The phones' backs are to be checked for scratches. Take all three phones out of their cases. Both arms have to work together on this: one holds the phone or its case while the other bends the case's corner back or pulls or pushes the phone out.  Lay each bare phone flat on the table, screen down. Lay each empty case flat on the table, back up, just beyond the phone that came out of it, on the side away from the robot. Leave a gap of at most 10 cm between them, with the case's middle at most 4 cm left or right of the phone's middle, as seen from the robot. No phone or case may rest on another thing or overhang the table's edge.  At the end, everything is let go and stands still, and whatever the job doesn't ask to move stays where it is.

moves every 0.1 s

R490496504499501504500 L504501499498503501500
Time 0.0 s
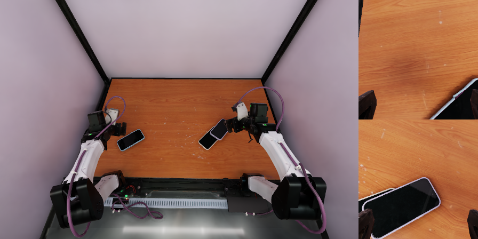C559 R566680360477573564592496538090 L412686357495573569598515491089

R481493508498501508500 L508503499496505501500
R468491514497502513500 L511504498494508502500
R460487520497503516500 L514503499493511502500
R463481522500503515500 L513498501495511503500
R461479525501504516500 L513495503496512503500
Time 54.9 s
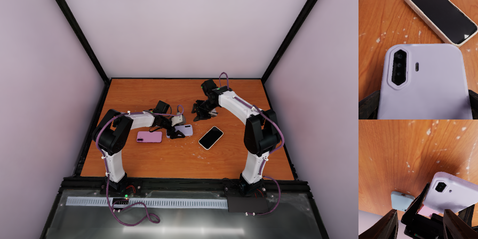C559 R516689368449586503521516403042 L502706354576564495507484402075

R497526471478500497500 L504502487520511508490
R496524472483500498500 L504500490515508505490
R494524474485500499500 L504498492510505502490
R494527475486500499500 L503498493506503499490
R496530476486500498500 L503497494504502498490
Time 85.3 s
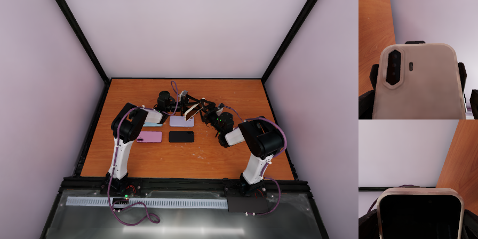C559 R526677384445502584502600499075 L522676377600501498501400499088

hold
hold
L500501500499500500460
L500501500499500501460
L500500499500500500460
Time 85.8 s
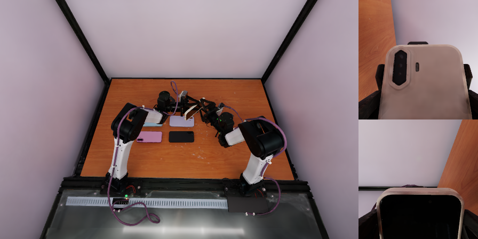C559 R526676384445501584501600500075 L522676378600502499502400499075

R500503500 L501499499500501500460
R500503500 L500499499500501500460
R500503500 L500499499500501500460
R500502500498500499515 L501500499
R500502500498500499515
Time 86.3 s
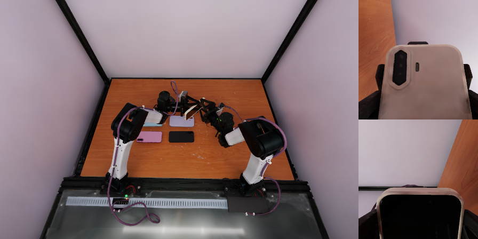C559 R526676384445501584501600500081 L522677378600502499502400499075

R500502500498500499515
R500502500
hold
hold
R500498500
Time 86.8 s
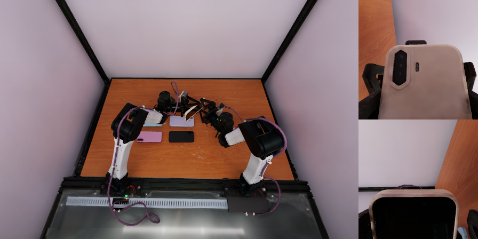C559 R526678384445503584502600498089 L523677377600502498502400500075

R504497494 L499499502
R508497488 L498499503
R515498487495501500500 L488499503505501502490
R521503486488500500500 L478499502510503503490
R525506487481500500500 L473503496516505506490
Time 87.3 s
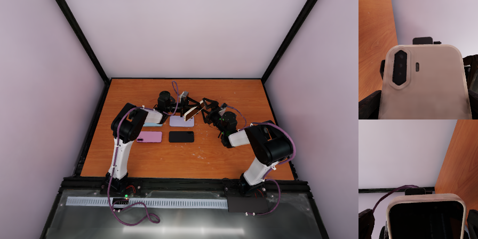C559 R530674382446506584503600495089 L522677375600503494503400494075

R527506489476500500500 L469506492520505508490
R526512488471499500500 L479513487523506509490
R520523487465497500500 L494516479525508509490
R518528486463497500500 L509519475526510509490
R518531484461497501500 L516520473525511510490
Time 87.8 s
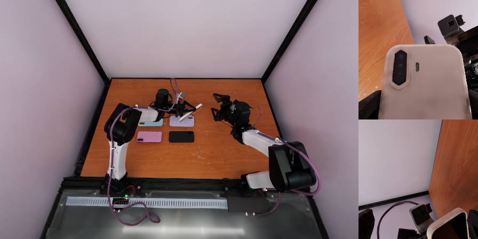C559 R542668381450525583502596472089 L517682371598516489512405470075

R518531481461497501500 L522518474526511510490
R518530480461497501500 L524512480528510509490
R518529477462497502500 L524509485529509508490
R517528475462497502500 L523510487529508508490
R517528473463496502500 L523513488528508509490
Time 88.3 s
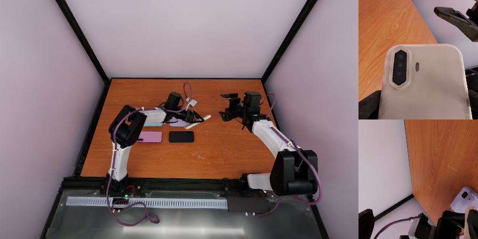C559 R553670378452552570500580440089 L527688362594530482515420442075

R516529473463496502500 L523516488528508510490
R515534472462496502500 L523518489527508510490
R514538469461496502500 L523521489527508510490
R511539468462496503500 L523525490526508511490
R510537467463496503500 L523529491525508511490
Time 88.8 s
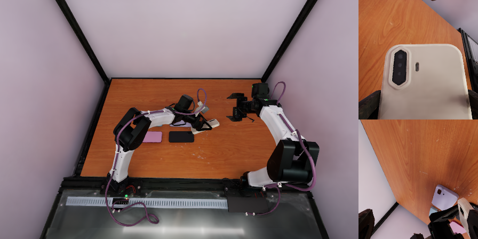C559 R562675374453574549499555416089 L538691355588545483513444418075

R507538468463497504460 L522531493525508512490
R505538468463497504460 L520531494525508512490
R501538470464498504467 L517529496525508512490
R499537470464498504492 L515526497526508512490
R497535472466499503495 L514525498526508511490
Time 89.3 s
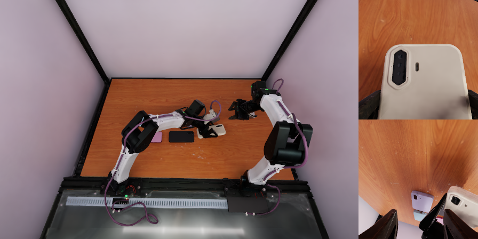C559 R565684369451585521500524403043 L546698351580559489507472404075

R498533474469499502500 L512524499526508511490
R497531475476500502500 L511524500524507511490
R496529476482500502500 L510523502522506510490
R495527479487500502500 L509522503515504508490
R494529479488500502500 L508521503510502505490
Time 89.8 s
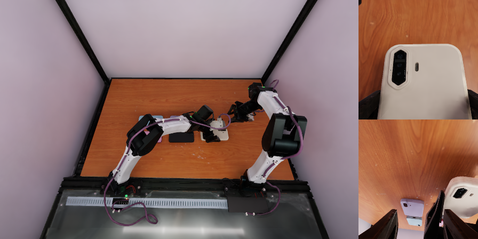C559 R565690366451587508500509400042 L551704348574568497499496400075

R494531480489500502500 L507520504505500504490
R494530483490500501500 L506518503503500502490
R495526486491500501500 L506513504
R495525487491500501500 L507511504
R495526486491500502500 L508509504503500499490
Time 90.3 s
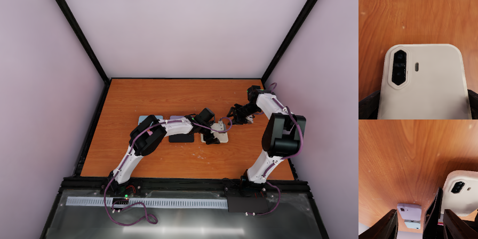C559 R565693365451587508500509400042 L551709347571570497499497400075

R494526485490500502500 L508508504503500499490
R493527484490500502500 L508509504503500499490
R493526484490500502500 L507510505
R493525484490500502500 L507508505503499499490
R493522484490500502500 L506506505
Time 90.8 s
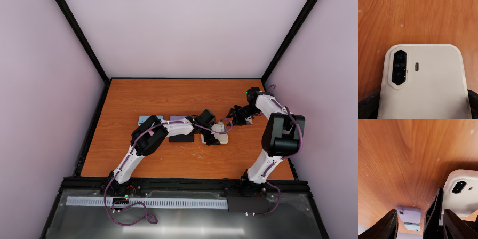C559 R565696365451587508500509400042 L552711347571570497499498400075

R493520485490500502500 L505504505
R493520484489500502500 L505504505
R493520484489500502500 L504504505
R493520484489500502500 L504504505
R494518485490500502500 L504504504
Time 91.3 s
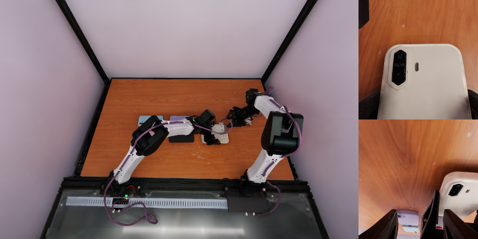C559 R564699363451587504500505400042 L552711348571570499499499400075

R495510488493501501500 L503503503
R498502494497501501500 L503500502
R499498497 L502498501
R499497498
R500497498
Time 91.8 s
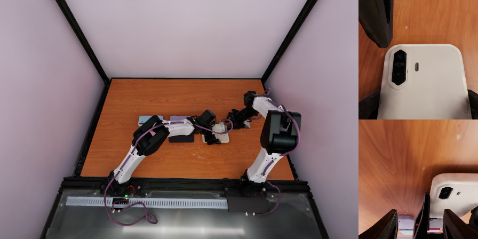C559 R563701361450587501499500400042 L553712349572570500499500400075

R499497499
R499497499
R500497499
R500498500
R500498500
R500498500
R500498500
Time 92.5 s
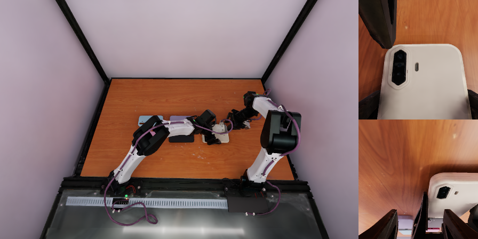C559 R563702361450587500499499400042 L553712349572570500499500400075

R500498501
R500497501
R500497502
R500498501
hold
hold
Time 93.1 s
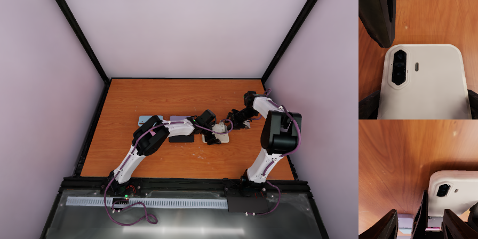C559 R563701361450586501499500400042 L553712349572570500499500400075

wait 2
R497507499
R493513498
R491516498
R490516503
R492512507
R494510509
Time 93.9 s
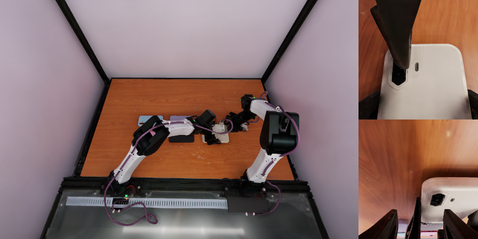C559 R560705358450586499500499400042 L553712349572570500499500400075

R496511507
R498512506501500499500
R500515504500500497500
R502517504499499495500
R503517503499499495500
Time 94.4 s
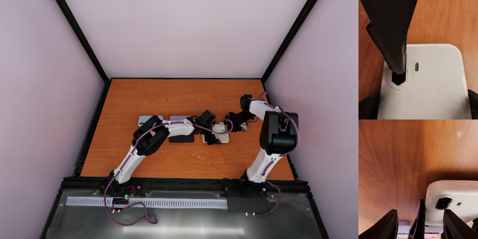C559 R560706359450587501500501400042 L553712349572570500499500400075

R505519502498499494500
R506521501498500494500
R507522500497500493500
R507522500497499493500
R507521501497499493500
